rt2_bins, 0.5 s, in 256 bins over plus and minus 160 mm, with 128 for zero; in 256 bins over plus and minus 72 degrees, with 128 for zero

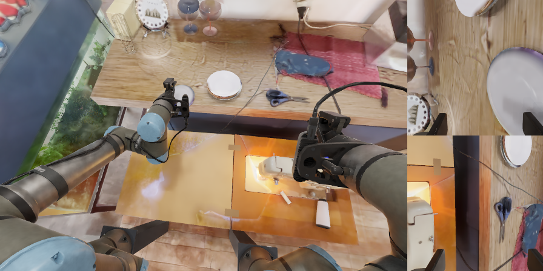R 405 -332 435, 58 -1 -82, 82 0 58, 87. L 667 97 243, 83 0 -55, -55 0 -83, 80. Camera 235 -103 843, 36 8 -93, 10 -99 -5

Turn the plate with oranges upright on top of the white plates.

0 128 128 128 128 128 128 0 71 128 89 129 94 128 69
